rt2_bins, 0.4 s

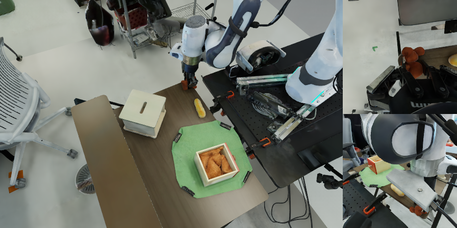R 437 -260 22, 1 -1 -100, 8 100 -1, 42. Camera 762 309 842, -19 -47 -86, -92 39 0

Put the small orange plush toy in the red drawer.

0 129 128 162 128 128 128 247
